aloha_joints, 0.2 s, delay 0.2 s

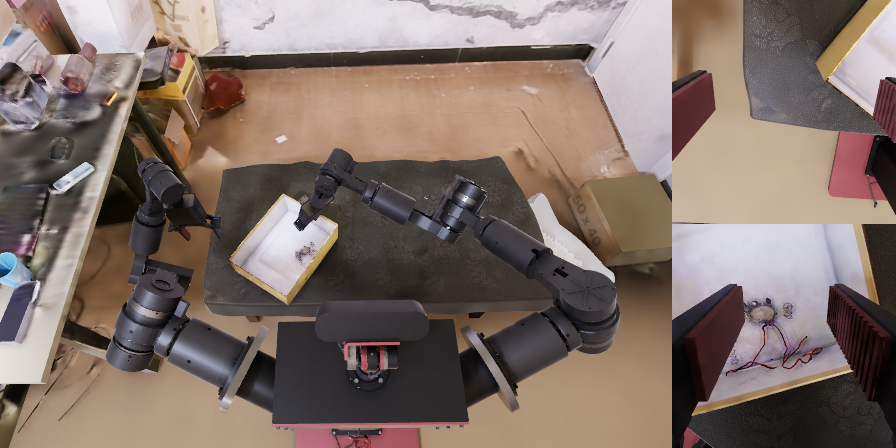R joints -18 101 57 -53 34 86 23, 459 152 188, 24 21 -95, 66 -75 0, 48. L joints 50 71 -97 -112 -48 142 -50, 383 467 245, 2 -2 -100, 4 -100 2, 86. Camera -170 39 1327, 48 2 -88, -1 -100 -2
[0.869, 1.239, -1.686, -1.960, -0.833, 2.474, -0.881, 1.00, -0.309, 1.763, 0.994, -0.918, 0.586, 1.507, 0.398, 0.56]

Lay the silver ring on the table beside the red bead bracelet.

[0.869, 1.239, -1.686, -1.960, -0.833, 2.474, -0.881, 1.00, -0.312, 1.744, 1.003, -0.890, 0.580, 1.504, 0.447, 0.58]
